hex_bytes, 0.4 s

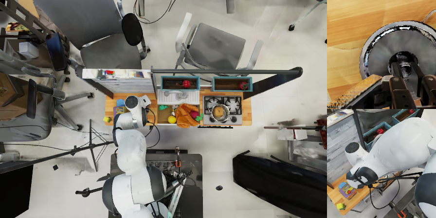R -162 1145 113, 1 100 -2, -98 1 21, 16. Camera 1308, 0 99 10, 100 0 0

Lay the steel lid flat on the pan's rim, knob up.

801802800800800800F49
